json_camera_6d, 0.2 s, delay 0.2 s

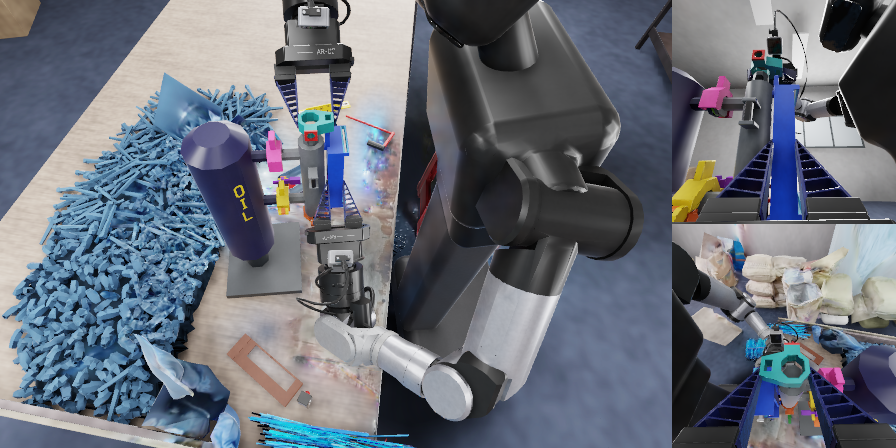R -32 -166 603, 7 100 -4, -100 7 -5, 56. L 0 -72 707, -5 -97 -23, 100 -7 4, 28. Camera 887, 0 -53 -85
{"right": {"position": [-0.032, -0.166, 0.603], "rotation": [0.052, -0.046, -0.998, -0.996, 0.069, -0.055], "gripper": 0.056}, "left": {"position": [0.000, -0.072, 0.707], "rotation": [0.056, 0.222, -0.973, 0.997, -0.066, 0.042], "gripper": 0.028}}

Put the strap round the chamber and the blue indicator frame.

{"right": {"position": [-0.032, -0.164, 0.606], "rotation": [0.070, -0.028, -0.997, -0.996, 0.049, -0.071], "gripper": 0.015}, "left": {"position": [0.000, -0.072, 0.707], "rotation": [0.056, 0.222, -0.973, 0.997, -0.066, 0.042], "gripper": 0.000}}
